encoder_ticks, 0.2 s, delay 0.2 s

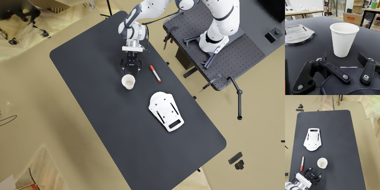R joints -41 45 9 -110 82 115 27, 606 -126 55, 58 74 -34, 79 -62 0, 88. Camera 802 303 1284, -14 -20 -97, -82 57 0
1580,2565,2154,794,2984,3361,2352,88

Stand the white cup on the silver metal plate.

1580,2587,2160,814,2998,3358,2348,88
